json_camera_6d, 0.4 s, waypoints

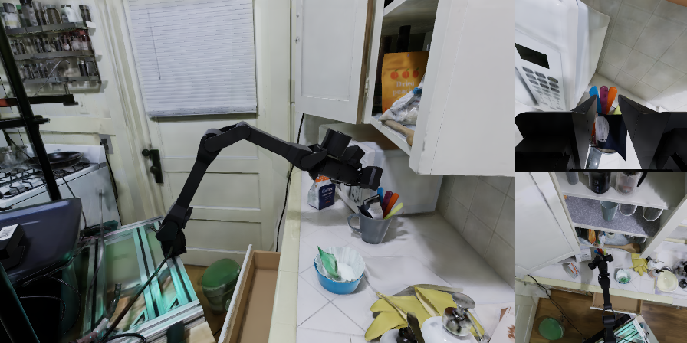R 348 35 765, 91 29 30, 30 5 -95, 31. Camera 510, -4 -93 -36
{"arm": {"position": [0.348, 0.035, 0.765], "rotation": [0.291, -0.956, 0.039, 0.300, 0.052, -0.953], "gripper": 0.031}}

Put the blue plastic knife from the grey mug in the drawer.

{"arm": {"position": [0.371, 0.041, 0.810], "rotation": [0.051, -0.971, 0.232, 0.307, -0.206, -0.929], "gripper": 0.032}}
